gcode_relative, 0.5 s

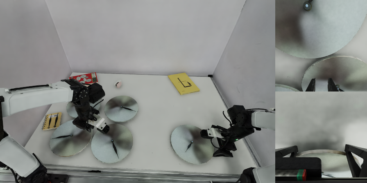R 198 -345 23, 2 39 -92, -100 8 1, 96. L 214 245 99, -3 0 -100, -91 41 3, 20. Camera -148 9 691, 73 3 -69, 5 -100 1

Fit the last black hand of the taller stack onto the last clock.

T1 G91 G1 X27.0 Y57.7 Z1.9 A0.1 B-0.1 C13.0 S95.6
T2 G91 G1 X5.4 Y32.8 Z-3.6 A0.2 B0.0 C15.4 S18.7
